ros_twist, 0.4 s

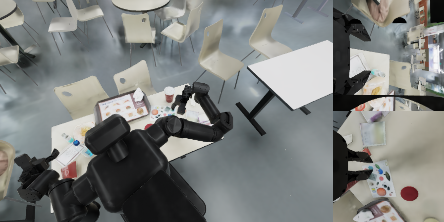R 215 -502 59, 23 5 -97, 78 58 21, 28. L 481 358 109, 79 -17 -59, -23 -97 -2, 108. Camera -237 -17 1055, 41 -35 -84, -65 -76 0

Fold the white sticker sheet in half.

right_twist: {linear: {x: 0.000, y: -0.003, z: -0.026}, angular: {x: -0.09, y: 0.15, z: 0.18}}
right_gripper: {position: 0.026}
left_twist: {linear: {x: 0.000, y: 0.000, z: 0.000}, angular: {x: 0.00, y: 0.00, z: 0.00}}
left_gripper: {position: 0.108}
